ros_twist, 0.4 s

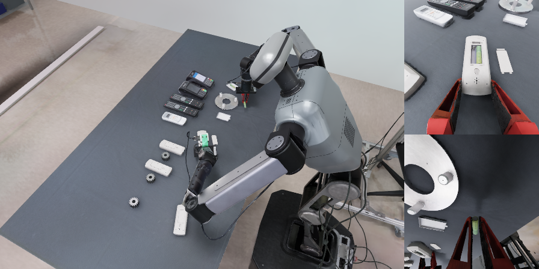R 279 -340 61, -9 13 -99, -92 -39 3, 9. L 370 26 12, 37 -66 -65, -87 -49 0, 49. Camera 25 835 1167, 26 -59 -76, -91 -40 0

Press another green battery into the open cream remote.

right_twist: {linear: {x: 0.112, y: 0.257, z: 0.007}, angular: {x: -0.19, y: -0.10, z: 0.07}}
right_gripper: {position: 0.000}
left_twist: {linear: {x: 0.000, y: 0.000, z: 0.000}, angular: {x: 0.00, y: 0.00, z: 0.00}}
left_gripper: {position: 0.005}
